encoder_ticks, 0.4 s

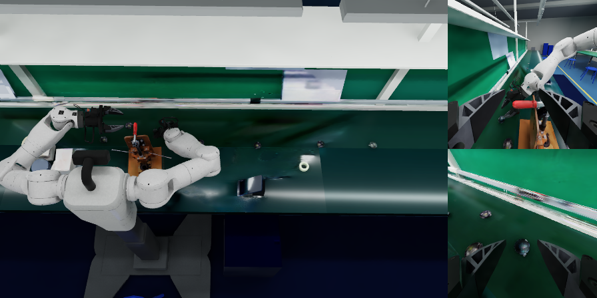R joints -34 -40 -7 -86 74 6 -10, 527 -127 71, 66 43 -62, 55 -83 0, 59. L joints 56 -34 -52 -111 -53 21 -45, 396 10 364, 15 -95 -26, -99 -16 -1, 73. Camera -487 -469 1817, 45 0 -89, 1 -100 1
1662,1589,1974,1071,2885,2115,1934,59,2686,1657,1457,785,1447,2285,1535,73

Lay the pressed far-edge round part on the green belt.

done
